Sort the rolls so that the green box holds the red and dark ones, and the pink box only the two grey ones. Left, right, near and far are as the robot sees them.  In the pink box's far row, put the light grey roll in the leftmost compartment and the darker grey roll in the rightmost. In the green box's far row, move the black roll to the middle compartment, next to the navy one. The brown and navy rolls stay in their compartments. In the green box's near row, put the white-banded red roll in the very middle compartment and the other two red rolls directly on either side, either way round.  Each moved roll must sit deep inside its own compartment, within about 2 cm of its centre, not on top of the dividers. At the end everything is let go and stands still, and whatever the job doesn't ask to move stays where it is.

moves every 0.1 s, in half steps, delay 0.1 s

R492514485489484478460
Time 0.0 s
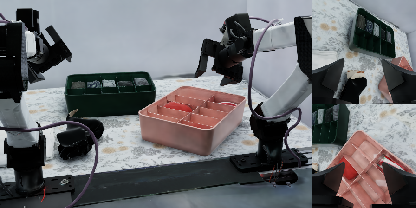C521 R543594557464549579591535520088 L429580538500536593582447521088

R486530470477466459460
R470522466471450444469
R455498472475440442500
R449486473479434445500
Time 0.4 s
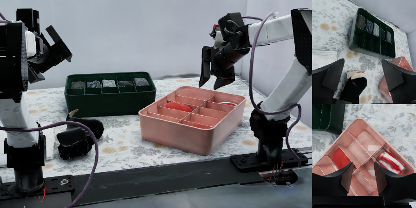C521 R541599553463564567593523530048 L429580538500536593582447521088

R452482469481434447500
R456488466481432447500
R459492462481432447500
R456496464480432451500
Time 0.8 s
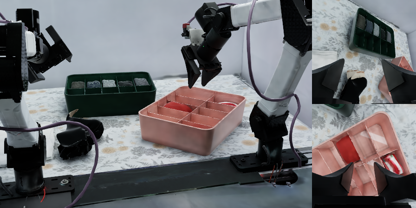C521 R532598550461580547582506557047 L429580538500536593582447521088

R454496466480432453500
R450504479485446462500
R447512487486458472500
R465518491490474481500
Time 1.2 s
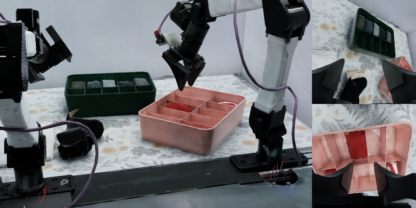C521 R522599547467590527561498579047 L429580538500536593582447521088

R480518497492484485500
R490512499495490491500
R490506503497494494500
R488506502499494496500
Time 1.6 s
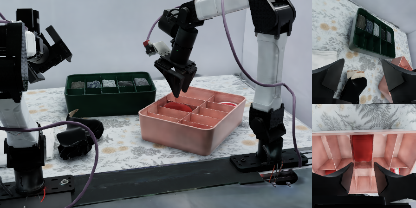C521 R519604546472594519554499584047 L429580538500536593582447521088

R486506502499494496500
R488500502
R489494505
R489488505
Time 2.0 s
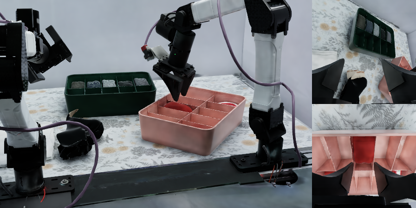C521 R519606545474595516553500585047 L429580538500536593582447521088

R489486505
R489486507
R489486507
R491488505
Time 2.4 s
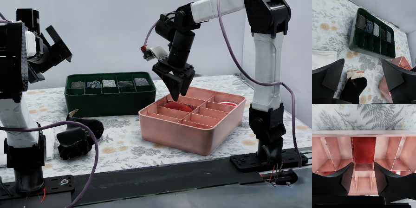C521 R518606546474595517552499585047 L429580538500536593582447521088

R498494502
R504500499
R504502499
R504500499
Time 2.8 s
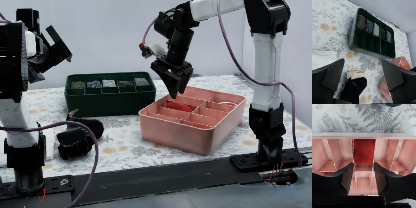C521 R517605546473595517551499586047 L429580538500536593582447521088

hold
hold
hold
hold
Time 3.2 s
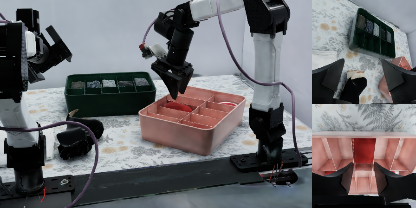C521 R518605546474595517552499586047 L429580538500536593582447521088

hold
R496508501500502500500
R494516503498502498500
R494528503497500496500
R491536505493500493500
R491538505493500495500
R491534507495500495500
R491532505496500497500
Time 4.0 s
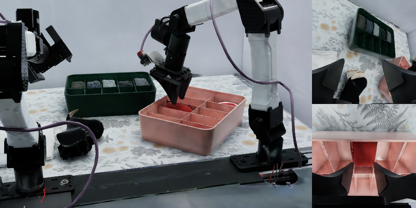C521 R518610546479597513551500586047 L429580538500536593582447521088

R491530505496500497500
R491530505496502497500
R493534505495502495500
R494524503
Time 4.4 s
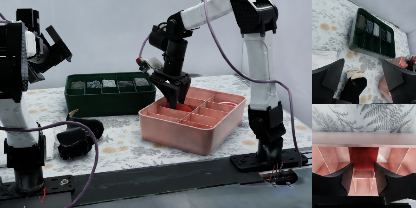C521 R518614546481598510551501586047 L429580538500536593582447521088

R494520503
R500524498496500497500
R503526496496500497500
R505530493495500495500
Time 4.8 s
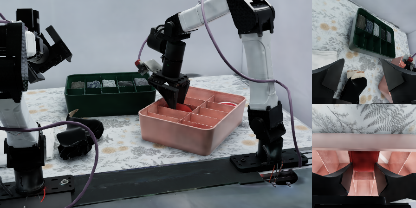C521 R517615546483598509551501586047 L429580538500536593582447521088

R507532491493502495500
R509536489493502493500
R512540485491502493500
R514542486491502491500
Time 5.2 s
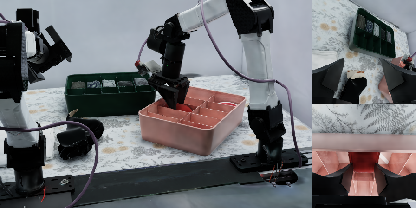C521 R517616546483598508551501586046 L429580538500536593582447521088

R514540486491502493500
R514540486491500493500
R514538486491500493500
R514538486491500493500
R514538486491502493495
R512538485491502493495
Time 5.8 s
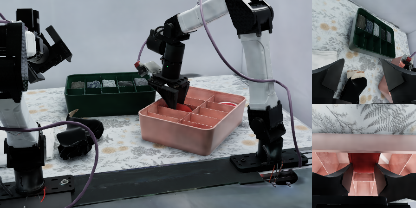C521 R517617546484598508551502586046 L429580538500536593582447521088

R514536486491502493495
R514534486491500493494
R512532483491500495495
R500500500500500500495
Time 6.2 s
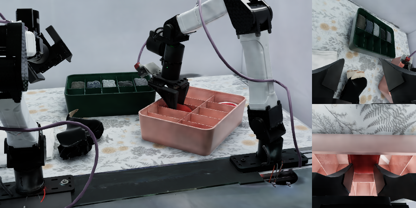C521 R517617546484598508551501586043 L429580538500536593582447521088

R500500500500500500507
hold
hold
R502476498505500507500
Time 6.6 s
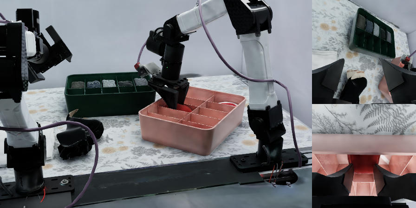C521 R517617546484598508551501586042 L429580538500536593582447521088

R503448496510500513500
R507420491518500518500
R514396486521500525500
R523380477525502527500
R532380468523500527500
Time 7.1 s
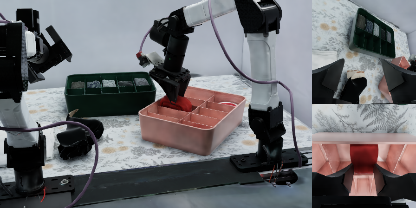C521 R517608546477596516551499586042 L429580538500536593582447521088

R536386468519518523500
R538392473516538520500
R487424521504560513500
R440446573497578508500
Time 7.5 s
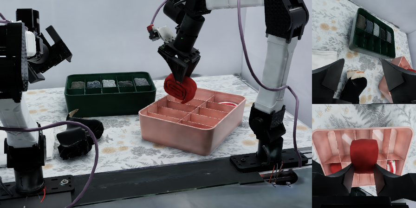C521 R521591543468590528557495582042 L429580538500536593582447521088

R390462615498588512500
R373486627498592514500
R382490614504594519500
R387476608509594525500
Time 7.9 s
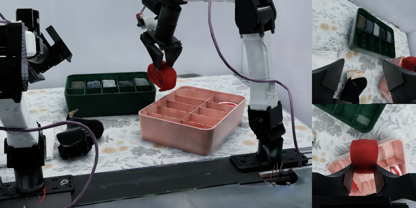C521 R504588559477590537583498556042 L429580538500536593582447521088

R395476597514580528500
R402484588516568528500
R429510563510548517500
R450526546505532509500
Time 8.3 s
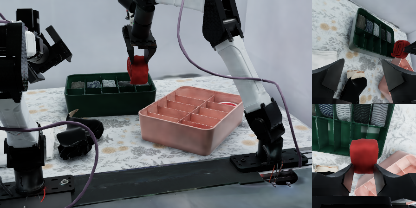C521 R485588575481585548596507526042 L429580538500536593582447521088

R479520525504520503500
R496502514504512503500
R503482506506510503500
R501472506507508505500
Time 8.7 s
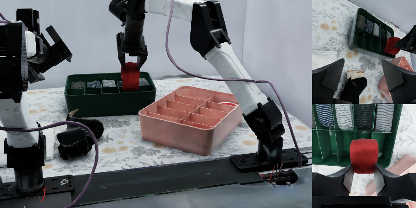C521 R481595578485586549598507518042 L429580538500536593582447521088

R501472506507506505500
R501472506507506505500
R499472506507504505500
R499472504507504505500
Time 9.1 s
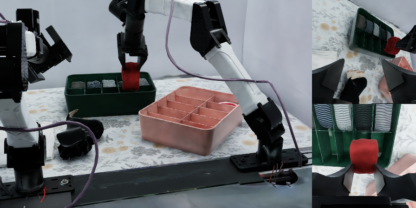C521 R481594579486586549598507516042 L429580538500536593582447521088

R499474504505502505500
R500480500
R498482500
R500484498
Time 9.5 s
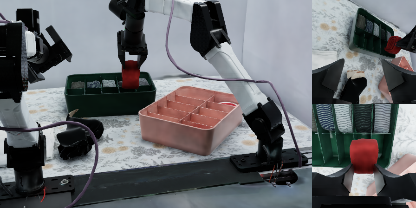C521 R481593579486585551599508514042 L429580538500536593582447521088

R500486498
R500490500
R500494500
hold
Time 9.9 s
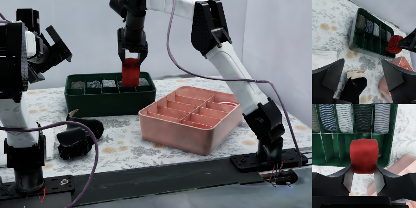C521 R481591579485584552599509515042 L429580538500536593582447521088

R500504500
R500504500
R500504500
R500504500
R500504500
R500504500
R500504500
R500504500
R500504500
R492528503497500496500
R483552506493500493500
R481576508491500489500
R483604506486500484500
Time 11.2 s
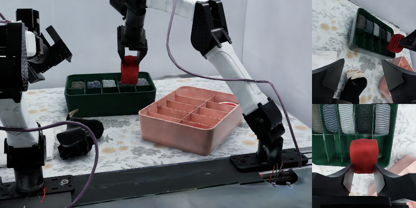C521 R480589580483583553598510515043 L429580538500536593582447521088

R492610499484500480500
R498600498484500482500
R500578498488500484500
R502564498490500487500
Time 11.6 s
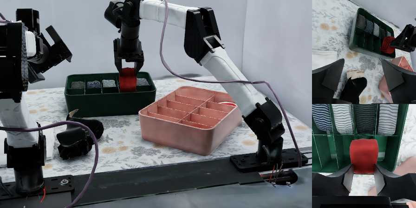C521 R478601581488587549599505515043 L429580538500536593582447521088

R502560498489500489500
R504562499490500487500
R504562501491500489500
R502562502491500489500
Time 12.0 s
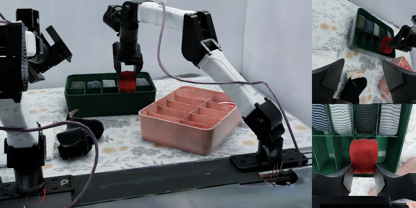C521 R478603581490587548599504515043 L429580538500536593582447521088

R502560502491500489500
R501564506491500491500
R501560504493500491500
R504552501493500491500
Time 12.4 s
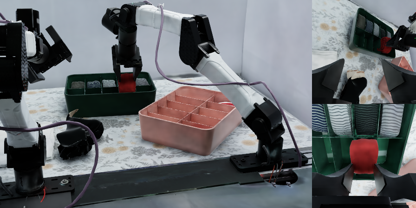C521 R477606582491588547599502515043 L429580538500536593582447521088

R502546500493500493500
R504546501493500493514
R504546501493500493511
R504546501493500493508
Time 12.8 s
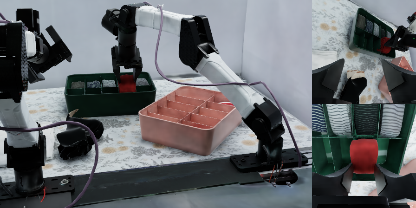C521 R477606582491588547599502515050 L429580538500536593582447521088

R504544501495500493500
R502536500495500493500
R502522498
R502510498
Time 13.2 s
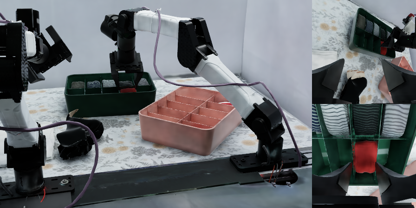C521 R477612582493589545599500515054 L429580538500536593582447521088

R504496497
R504496497
R504496497
R504496497
R504496497
R504496499
R504496499
R502496498
R503496496
R503496496
hold
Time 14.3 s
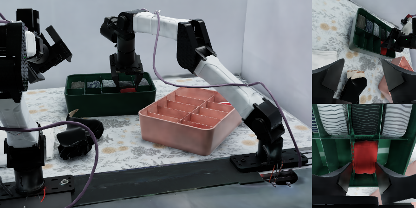C521 R477612582494590544599499515054 L429580538500536593582447521088

hold
hold
hold
R498496502
R497498504
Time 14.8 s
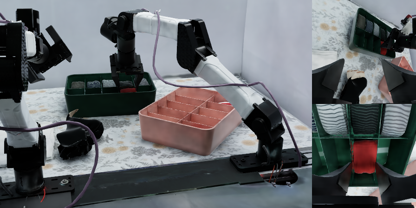C521 R478612581495590544599499515054 L429580538500536593582447521088

R497496504
R495498505
R496498503
R495498505
R495498505
R495498505
R496498503
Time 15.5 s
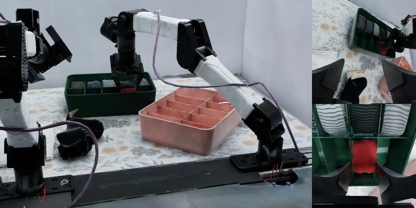C521 R478612581495590543599499515054 L429580538500536593582447521088

R498502502
R498504502
R500504500
R502506498
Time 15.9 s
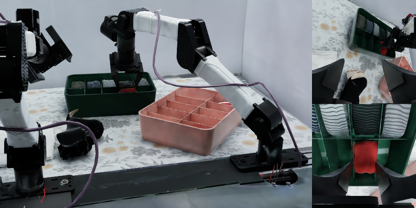C521 R477611582494589545599500515054 L429580538500536593582447521088

R502506498
R505480493502500502500
R506456487505500507500
R503406492514496514500
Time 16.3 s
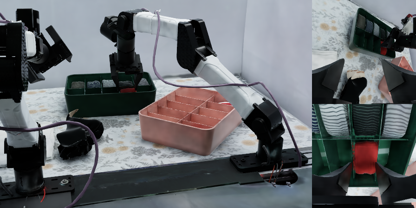C521 R477612582494589544599500515054 L429580538500536593582447521088

R497358504525494523500
R498344560543490530490
R508356608551490529490
R533420635546494516493
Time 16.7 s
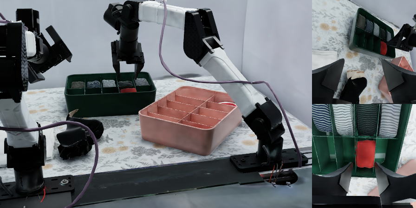C521 R477599583485584552598506518048 L429580538500536593582447521088

R556482655536504505500
R562530627519508494500
R551544591509508493500
R521550553503502494500
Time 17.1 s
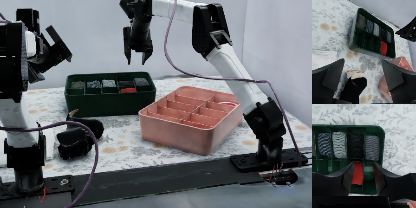C521 R486594603484575565598507516044 L429580538500536593582447521088

R506544531501500496500
R499532520500500498500
R500530518
R500534514498500498500
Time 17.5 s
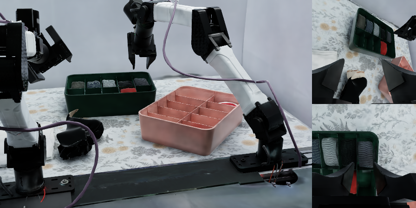C521 R488599607486575565599505515044 L429580538500536593582447521088

R502538514497500496500
R504532513
R504524513
R504508513
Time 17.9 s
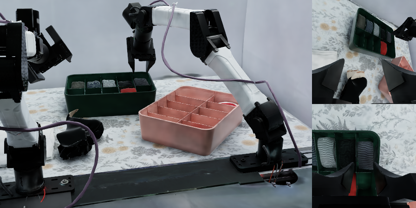C521 R488604607488576563599503516044 L429580538500536593582447521088

R505494511
R505490511
R507496511
R505494509
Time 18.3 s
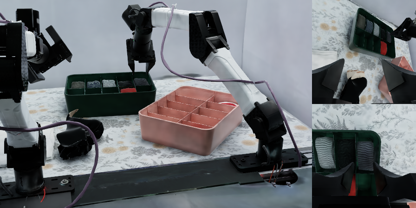C521 R488605608488576563599503516044 L429580538500536593582447521088

R505498507
R502504502
R500508498
R499510496
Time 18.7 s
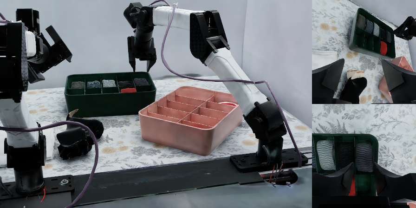C521 R488603610488575564599504515044 L429580538500536593582447521088

R501506496
R499502496
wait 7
R504510499
R508516501498502500500
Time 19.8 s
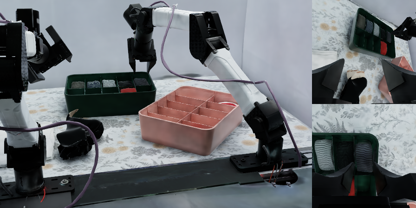C521 R489605609488576564599503515044 L429580538500536593582447521088

R508524503498502500500
R501512510502502502500
R498514514502502502500
R498518514500502500500
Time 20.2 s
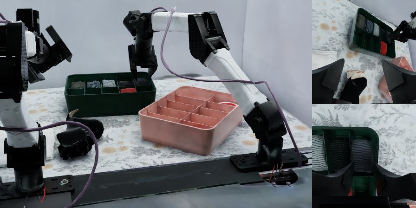C521 R490610608491579561599500515044 L429580538500536593582447521088

R496526516
R494534517498502500500
R496524516
R498516514
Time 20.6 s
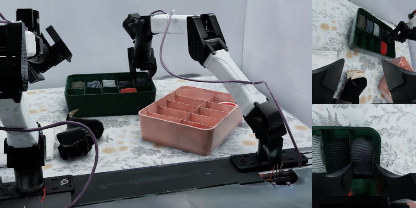C521 R489613608491579560599500515044 L429580538500536593582447521088

R506524503494502497500
R510528497493500495500
R513536494491500493500
R515542490489500492500
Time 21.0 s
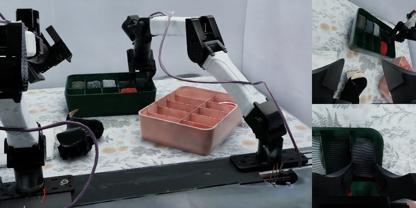C521 R489615609491580560599500515044 L429580538500536593582447521088

R515544490487500492500
R515548490487500490500
R516554488485500490500
R516560486485500490500
R518564486483500490500
R518568486483502488500
R518568486483502488500
